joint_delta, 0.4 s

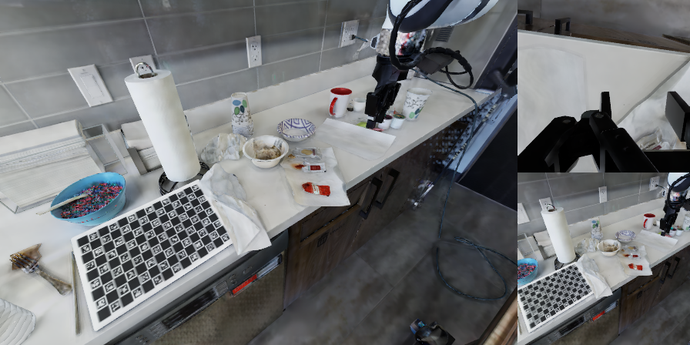R joints -4 4 -5 -118 2 119 -21, 543 -79 160, -4 4 -100, -18 98 4, 48. Camera 247 466 450, 67 -37 -65, -52 -85 -5

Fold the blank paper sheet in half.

R481567490542490551421494
